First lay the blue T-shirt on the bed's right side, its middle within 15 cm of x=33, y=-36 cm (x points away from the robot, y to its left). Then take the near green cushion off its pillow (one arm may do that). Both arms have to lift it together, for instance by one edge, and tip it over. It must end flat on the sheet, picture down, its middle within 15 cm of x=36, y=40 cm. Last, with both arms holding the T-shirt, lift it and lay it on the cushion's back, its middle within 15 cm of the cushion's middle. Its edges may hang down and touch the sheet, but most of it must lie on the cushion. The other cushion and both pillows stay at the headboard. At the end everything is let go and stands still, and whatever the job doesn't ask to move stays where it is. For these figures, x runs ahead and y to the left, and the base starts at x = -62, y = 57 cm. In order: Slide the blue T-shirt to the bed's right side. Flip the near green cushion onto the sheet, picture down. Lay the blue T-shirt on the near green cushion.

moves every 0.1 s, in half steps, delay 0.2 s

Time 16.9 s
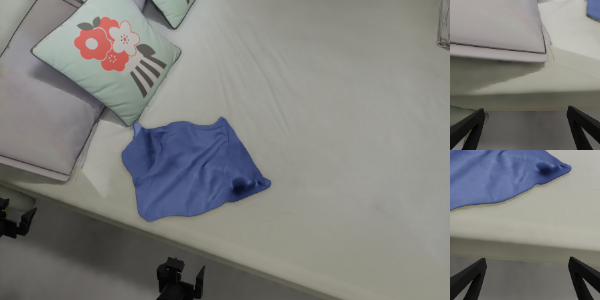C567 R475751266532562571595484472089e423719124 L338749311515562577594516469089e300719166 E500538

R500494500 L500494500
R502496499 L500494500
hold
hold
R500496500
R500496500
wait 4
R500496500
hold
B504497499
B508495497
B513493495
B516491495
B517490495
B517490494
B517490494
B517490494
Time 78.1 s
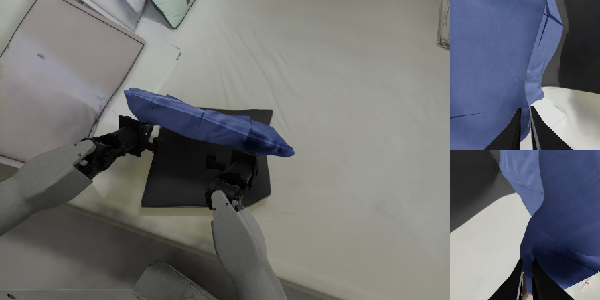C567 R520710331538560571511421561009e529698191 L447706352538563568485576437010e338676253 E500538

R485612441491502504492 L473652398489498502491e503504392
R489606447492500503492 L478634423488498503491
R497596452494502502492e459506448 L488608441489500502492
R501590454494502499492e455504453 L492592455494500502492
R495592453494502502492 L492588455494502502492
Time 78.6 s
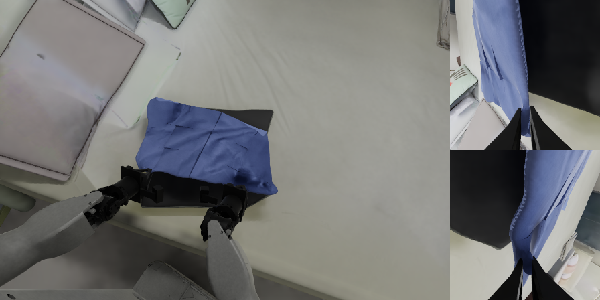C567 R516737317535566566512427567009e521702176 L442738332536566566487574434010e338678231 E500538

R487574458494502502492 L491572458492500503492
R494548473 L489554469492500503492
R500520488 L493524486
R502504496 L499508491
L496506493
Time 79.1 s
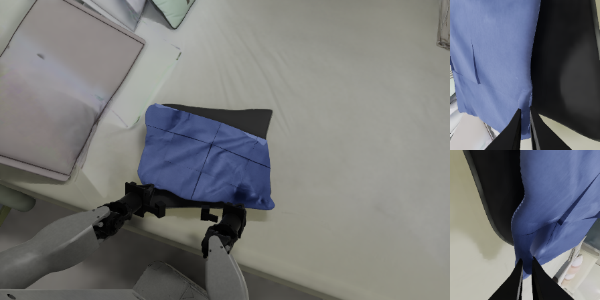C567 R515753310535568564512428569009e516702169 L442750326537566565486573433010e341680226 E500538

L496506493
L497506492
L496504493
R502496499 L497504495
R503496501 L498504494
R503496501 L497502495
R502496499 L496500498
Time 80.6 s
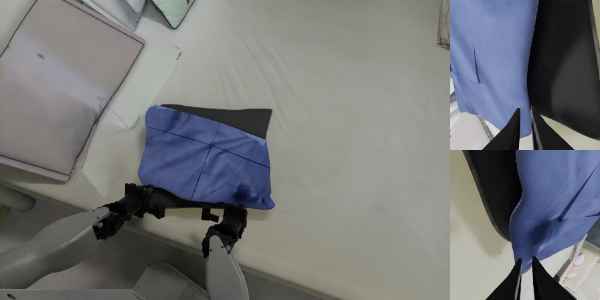C567 R517753309537568563514429569026e515702169 L440752325536568563486571431026e341680226 E500538

R490500499 L506488506
R496498501 L503490505
L502492503
R487472480500500500506 L491468482502500499506
R475446459500500500506 L478444459500500500506
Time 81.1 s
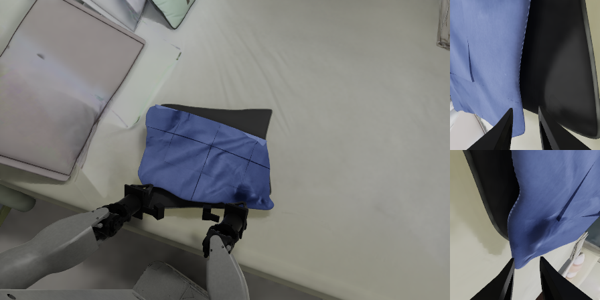C567 R516753309536568563514429569027e516702167 L440752325536568563486571431028e339678224 E500538

R469418453501500502507 L475422447500500500507
R476420449e492492452 L472418451
R485410459500500500506e487494463 L476408461498502501506
R482402466 L480400463e446436495
R484440479 L487436477
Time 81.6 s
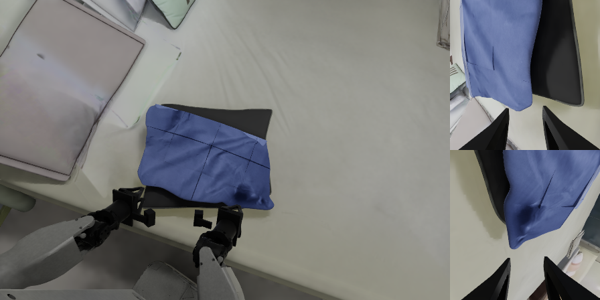C567 R511735300537568563514429569037e516701161 L436735316536568564487571431038e332670220 E500538

R496476493 L496480486
R506500498 L498504497
R506500498
R504498499
R503498498
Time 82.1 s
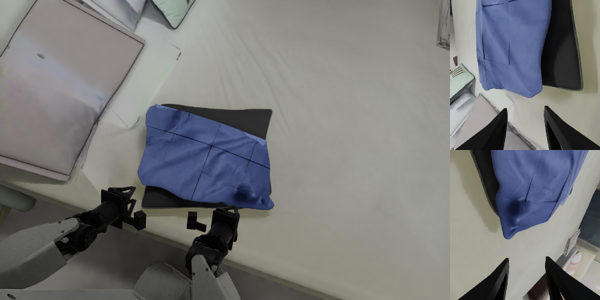C567 R508727298535568564514428568039e515701159 L434726313537568564486572432040e326664220 E500538

hold
hold
hold
hold
hold
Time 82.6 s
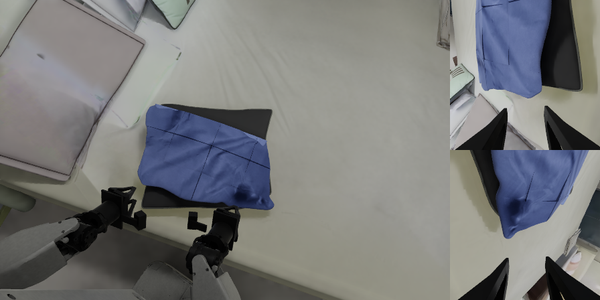C567 R508727298535568564514428568039e516701159 L434726313537568564486572432040e326664220 E500538

hold
hold
hold
hold
hold
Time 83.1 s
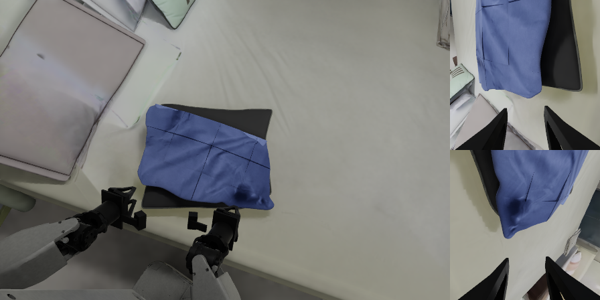C567 R508727298535568564514428568039e516701159 L434726313537568564486572432040e326664220 E500538

hold
hold
hold
hold
hold
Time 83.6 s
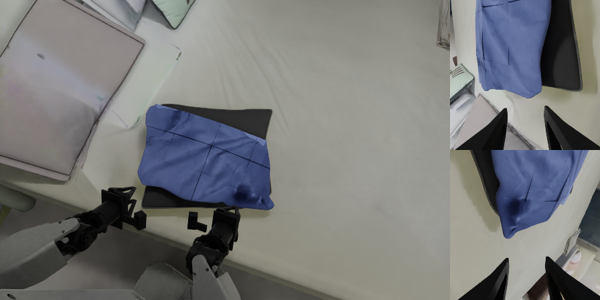C567 R508727298535568564514428568039e516701159 L434726313537568564486572432040e326664220 E500538

done
